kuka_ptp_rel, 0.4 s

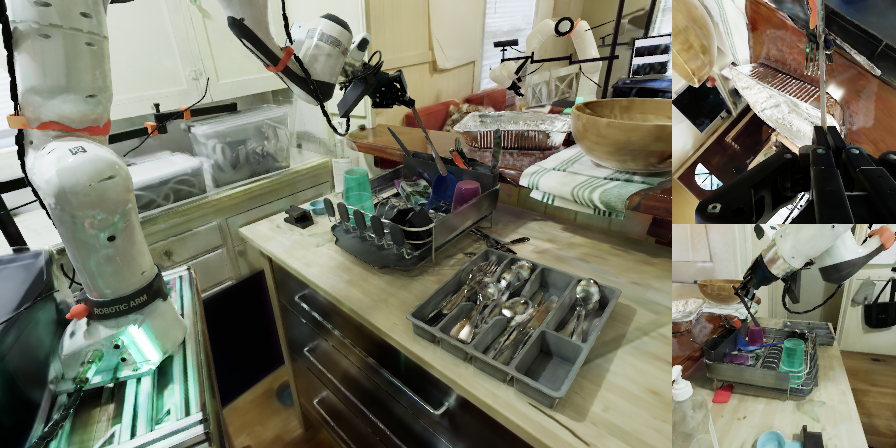R joints 21 14 -2 -109 -84 155 54, 724 214 335, 82 -17 -54, -25 74 -62, 2. Camera 172 -647 495, 30 84 -44, 92 -38 -10

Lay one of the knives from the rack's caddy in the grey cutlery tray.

PTP_REL {A1 -4.50, A2 -1.62, A3 -0.91, A4 -2.49, A5 11.48, A6 2.43, A7 -12.54}
GRIP(0.0)
